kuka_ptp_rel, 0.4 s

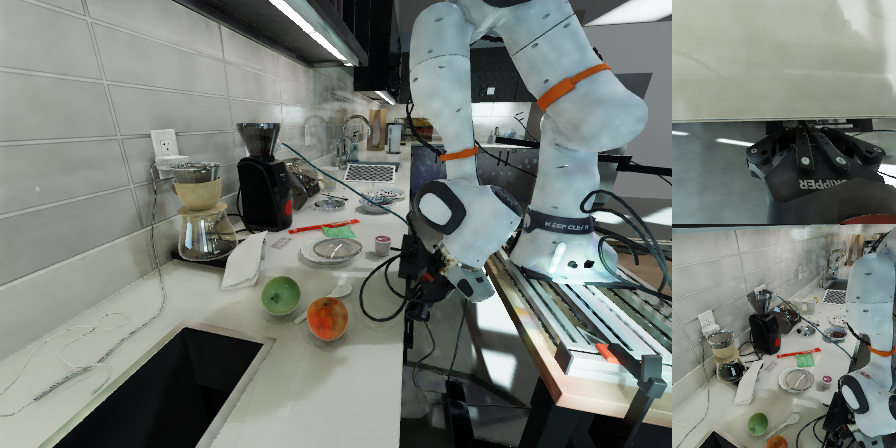R joints -5 35 29 -150 -127 142 -35, 324 158 -94, 42 -12 -90, -4 -99 12, 0. Camera 358 720 340, 22 -91 -35, -97 -23 0

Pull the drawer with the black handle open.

PTP_REL {A1 -0.17, A2 2.46, A3 -0.32, A4 0.87, A5 -1.81, A6 -1.46, A7 1.11}
GRIP(0.0)
